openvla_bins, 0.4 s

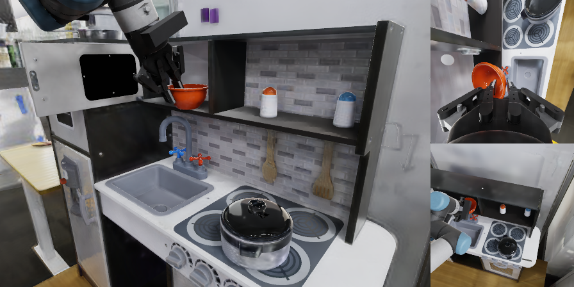R -95 -118 608, 31 72 62, -58 66 -48, 26. Camera 331, 0 -95 -32

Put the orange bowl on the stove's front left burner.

128 128 128 128 127 128 1
